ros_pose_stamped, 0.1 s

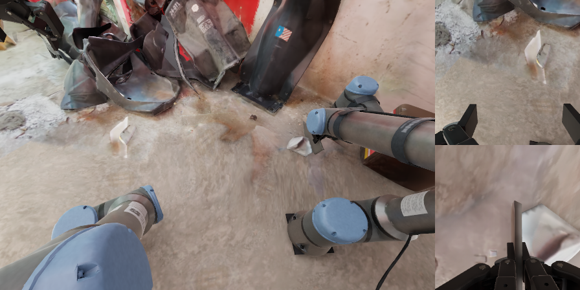R 361 -472 69, 4 0 -100, -12 99 -1, 7. L 324 388 513, 25 27 -93, 10 -96 -25, 87. Camera -110 6 749, 56 -5 -83, -4 -100 3
right_pose: {position: {x: 0.3614, y: -0.4716, z: 0.0689}, orientation: {x: -0.061, y: 0.998, z: -0.003, w: 0.019}}
right_gripper: {position: 0.0067}
left_pose: {position: {x: 0.3242, y: 0.3876, z: 0.5130}, orientation: {x: -0.982, y: -0.031, z: -0.133, w: 0.134}}
left_gripper: {position: 0.0869}

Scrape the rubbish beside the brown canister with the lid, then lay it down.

right_pose: {position: {x: 0.3714, y: -0.4588, z: 0.0691}, orientation: {x: -0.159, y: 0.987, z: 0.004, w: 0.019}}
right_gripper: {position: 0.0001}
left_pose: {position: {x: 0.3242, y: 0.3876, z: 0.5130}, orientation: {x: -0.981, y: -0.031, z: -0.134, w: 0.134}}
left_gripper: {position: 0.0876}
